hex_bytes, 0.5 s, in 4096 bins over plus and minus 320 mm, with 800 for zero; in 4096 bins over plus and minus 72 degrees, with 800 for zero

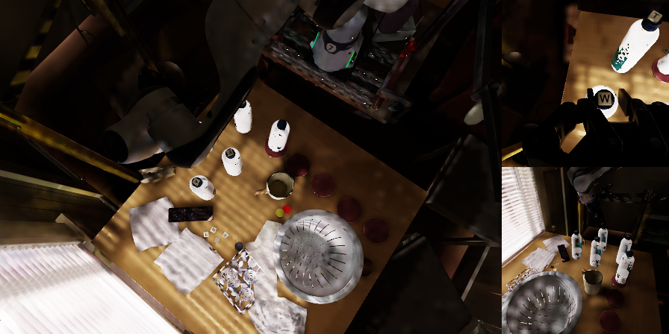R -184 783 329, 26 83 49, 89 0 -46, 40. Camera 1009, -1 97 23, 100 1 0

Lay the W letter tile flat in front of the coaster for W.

8028028018008008008BC
